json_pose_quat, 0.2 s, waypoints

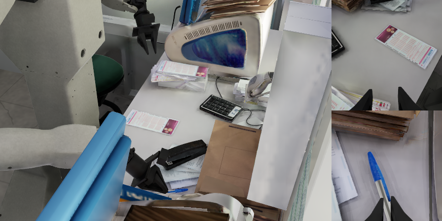R 456 -257 40, 74 4 -67, 13 -99 9, 8. L 239 247 176, 48 -67 -57, -82 -58 -2, 27. Camera 705 -997 989, -24 73 -64, 95 31 0
{"right": {"position": [0.456, -0.257, 0.040], "rotation": [0.015, 0.910, 0.077, 0.408], "gripper": 0.008}, "left": {"position": [0.239, 0.247, 0.176], "rotation": [0.207, 0.785, -0.412, 0.414], "gripper": 0.027}}

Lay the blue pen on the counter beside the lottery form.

{"right": {"position": [0.431, -0.257, 0.049], "rotation": [0.015, 0.909, 0.079, 0.410], "gripper": 0.000}}
